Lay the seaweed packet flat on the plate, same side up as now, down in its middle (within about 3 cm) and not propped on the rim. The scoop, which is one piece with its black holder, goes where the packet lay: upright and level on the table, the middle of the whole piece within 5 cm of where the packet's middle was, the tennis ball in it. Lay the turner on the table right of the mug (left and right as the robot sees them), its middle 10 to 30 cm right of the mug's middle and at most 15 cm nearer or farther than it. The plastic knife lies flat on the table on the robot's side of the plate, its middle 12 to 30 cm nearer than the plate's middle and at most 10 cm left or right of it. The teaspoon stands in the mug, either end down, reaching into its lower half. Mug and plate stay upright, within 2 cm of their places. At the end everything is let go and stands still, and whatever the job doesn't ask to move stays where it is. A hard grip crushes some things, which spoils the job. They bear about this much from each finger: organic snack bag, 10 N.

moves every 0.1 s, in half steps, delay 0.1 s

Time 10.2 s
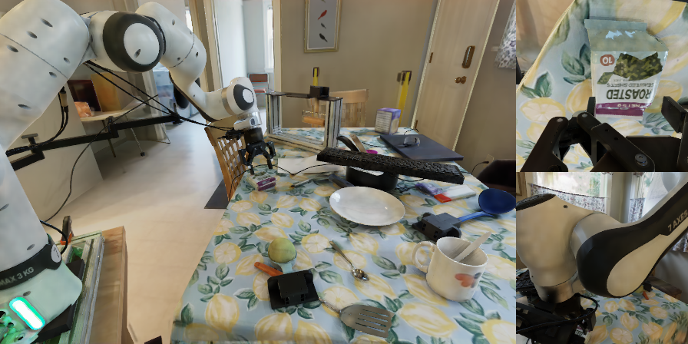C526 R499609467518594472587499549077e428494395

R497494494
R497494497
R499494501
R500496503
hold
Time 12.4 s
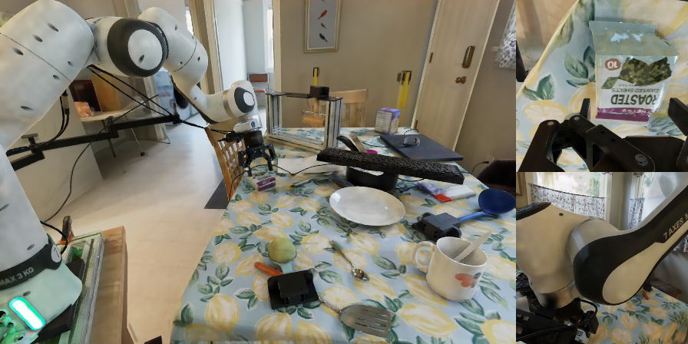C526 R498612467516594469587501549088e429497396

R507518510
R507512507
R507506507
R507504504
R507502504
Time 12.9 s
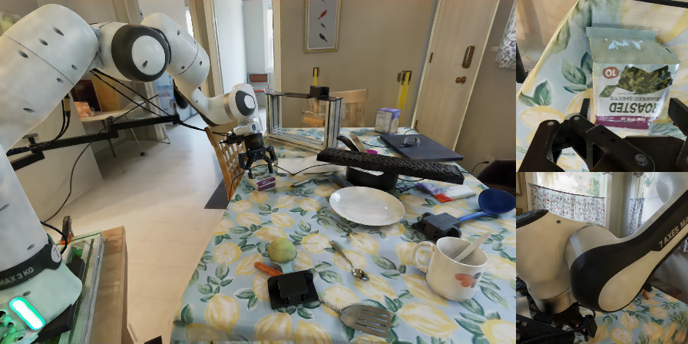C526 R499614467516594469587501549088e430499397

R506502503
R506502503
R503502503
R503502503
hold
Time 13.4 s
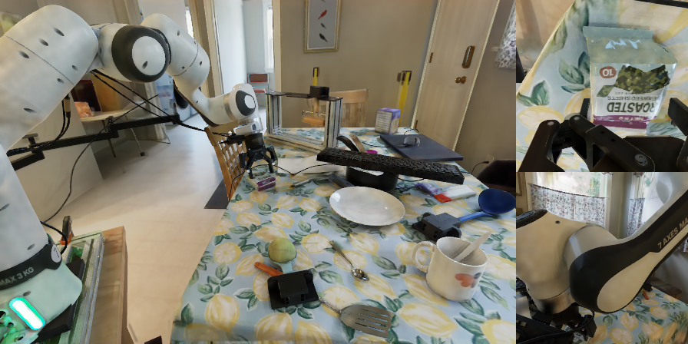C526 R499614468516594469587501549088e429499397

hold
hold
hold
hold
R499510501
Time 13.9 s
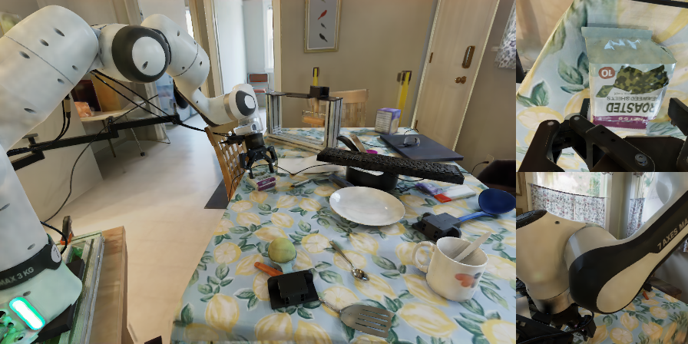C526 R499615468517594469588500548088e429500398

R499518501
R500524500
R499524499
R500522500
R500520500
R500518500
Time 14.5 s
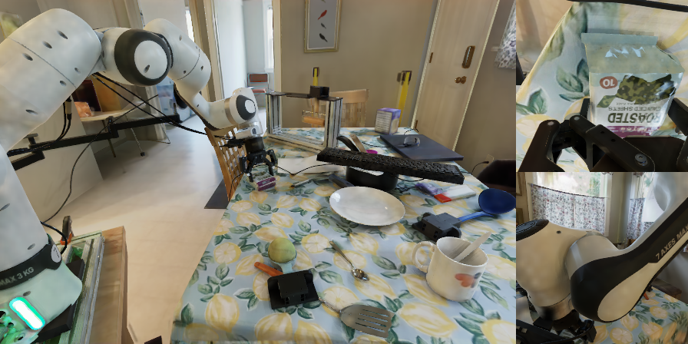C526 R499619468516594470588501548088e430501398

R501512501
R501506501
hold
hold
hold
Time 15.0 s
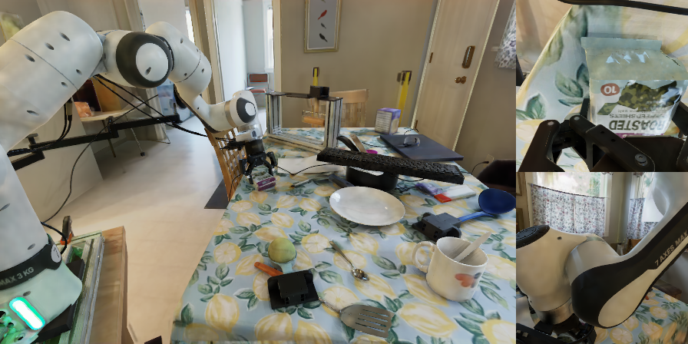C526 R499620468516594470588500548088e430502398

hold
hold
R500500500500500500488
R501500499500500500488
R501500499500500500492
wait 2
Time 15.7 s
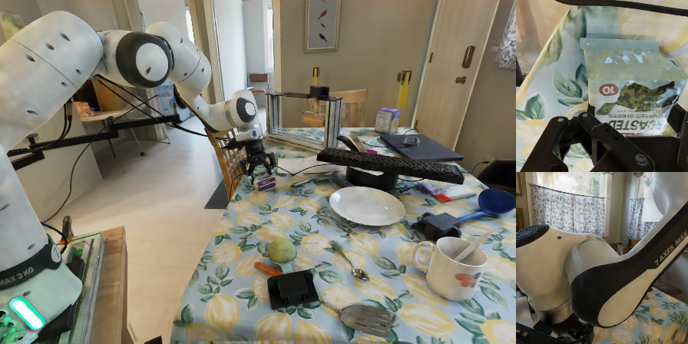C526 R499620468516594470588500548077e430502398

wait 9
R499492499
R499482499
R499464499
R499446499
R497432497
R494424494
R490438490
R486458486496498504500
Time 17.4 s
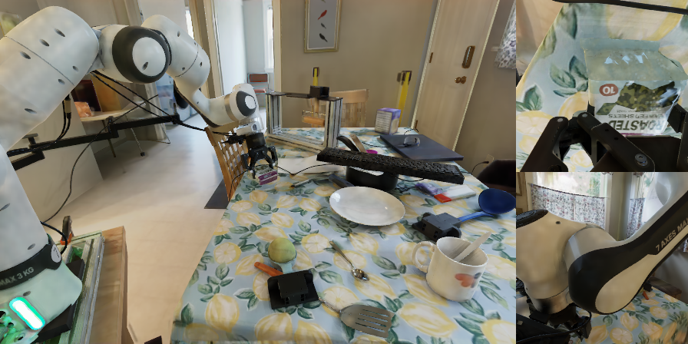C526 R501612470519594472588497548077e429499398

R482474484494498506500
R480484483494498506500
R479486481494498506500
R479486484494498506500
R480486486497498506500
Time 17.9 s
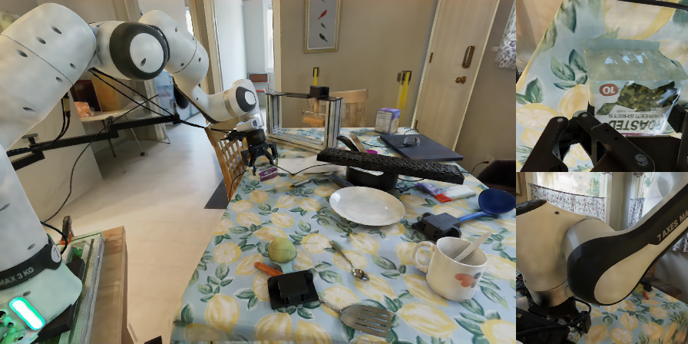C526 R501611469518594471588498548077e429498397

R485486490
R490490493
R496496496
hold
R503504500
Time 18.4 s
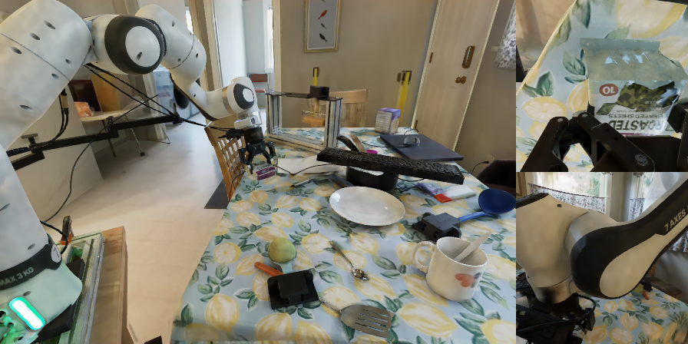C526 R499609468517594470587500549077e428495396

R503504503
R503504503
R504502504
R504502504
R504502504
R504502504
R504502504
R504502504
R504502504
R503502506
R503502506
R526490492500492500500
R548476475500482500500
R567466463500474500500
R581468451500468497500
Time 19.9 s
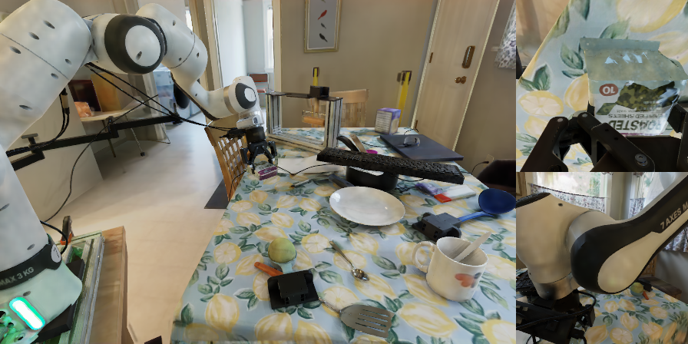C526 R503607465517594471584501554077e430495394

R587474446499464496500
R568484450497468494500
R563492447497466494500
R564498446497462494500
R563498444497462494500
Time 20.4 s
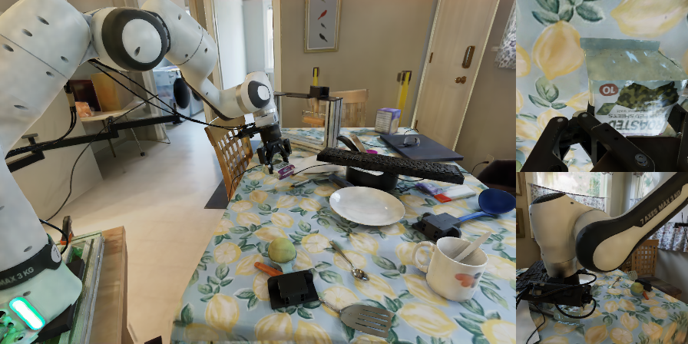C526 R519605458521595477572501569077e434494389

R569498439496462496500
R573498437496462496500
R574498439494462494500
R576502440496460493500
R574504441497460494500
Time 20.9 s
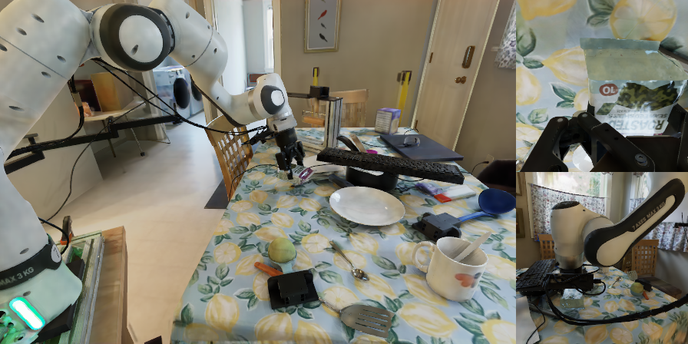C526 R534605448526595482556500583077e439493383

R573508443496460496500
R576510443496460496500
R577514447496460496500
R578516451496460496500
R581516454499460496500
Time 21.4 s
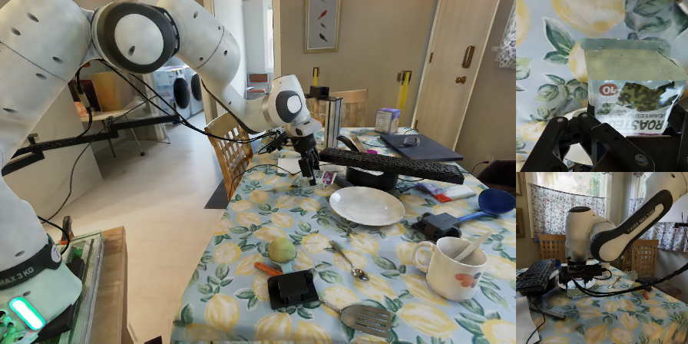C526 R548606437530595489536500593077e444495376

R585516459499460496500
R587516460499462496500
R588516461499462496500
R590518463499460496500
R588518467499462496500
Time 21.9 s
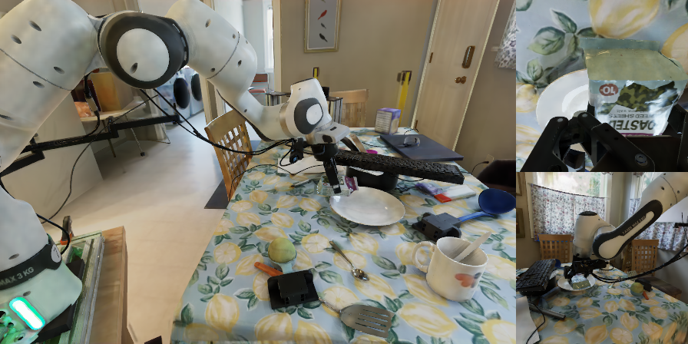C526 R563607426532595496513500599077e451500369

R587522468500460497500
R579524475500460497500
R568524481501462499500
R552532491501474499500
R541538499501484499500
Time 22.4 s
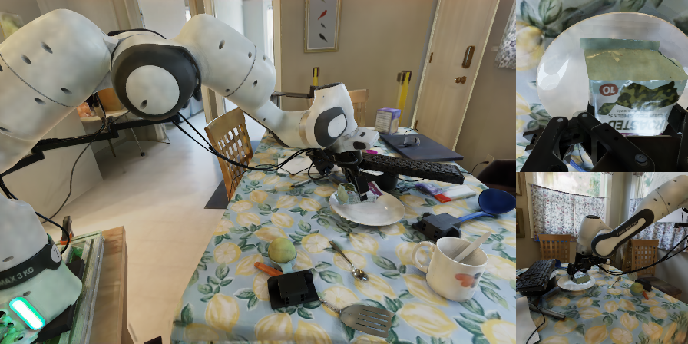C526 R576609418533594503491500600077e456509363

R528540506500490497500
R521536510500492497500
R518532510499494499500
R517526509
R515524507
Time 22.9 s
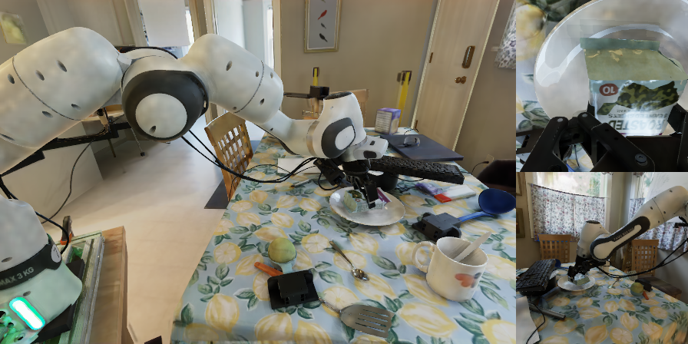C526 R580614417533594504488499599077e459516362

R514524506
R511524506499496499500
R507520507
R506516509
R503510509
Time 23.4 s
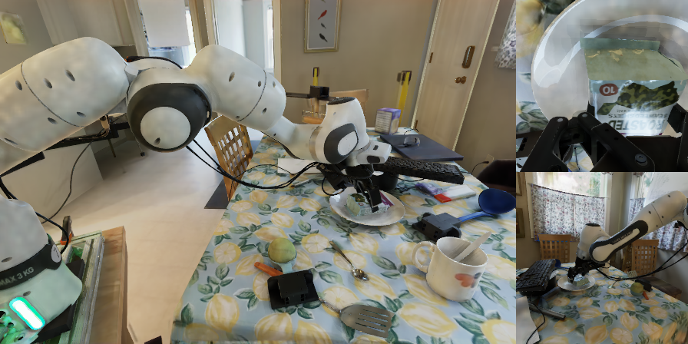C526 R582617416534594505488499599077e459519362

R501508510
R500508511
R498508510
R498508510
R499506507
